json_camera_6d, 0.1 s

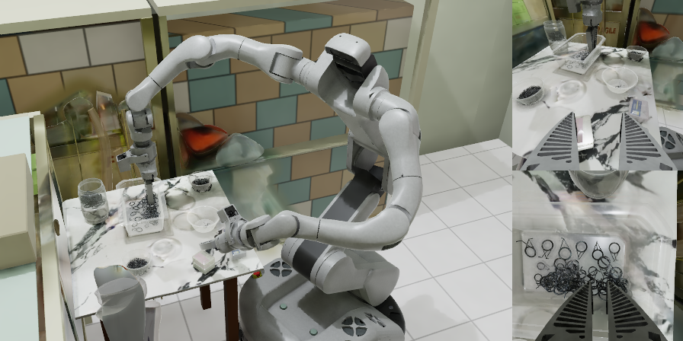R -396 103 2038, 0 82 57, -31 -54 78, 24. L -136 225 1754, -46 18 87, 80 -34 49, 79. Base. Camera 1276, 0 -83 -56
{"right": {"position": [-0.396, 0.103, 2.038], "rotation": [-0.951, 0.177, -0.252, -0.308, -0.538, 0.784], "gripper": 0.024}, "left": {"position": [-0.136, 0.225, 1.754], "rotation": [-0.382, -0.924, -0.010, 0.802, -0.337, 0.494], "gripper": 0.079}, "base": [0.000, 0.000, 0.000]}

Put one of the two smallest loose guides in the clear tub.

{"right": {"position": [-0.396, 0.103, 2.038], "rotation": [-0.951, 0.177, -0.252, -0.308, -0.538, 0.784], "gripper": 0.017}, "left": {"position": [-0.136, 0.225, 1.754], "rotation": [-0.382, -0.924, -0.010, 0.802, -0.337, 0.494], "gripper": 0.080}, "base": [0.000, 0.000, 0.000]}
